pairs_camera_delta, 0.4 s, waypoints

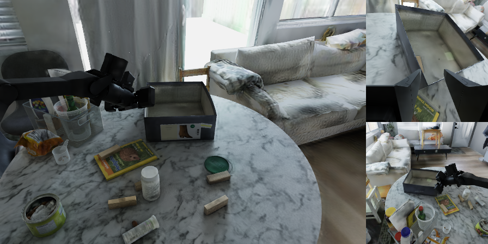R -145 -60 804, 43 15 89, 90 -8 -43, 39. Camera 565, 2 -83 -56

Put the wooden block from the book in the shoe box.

position x=-24 y=+27 z=+3 rotation rx=-16.4 ry=-7.5 rz=-18.6 grip=-1
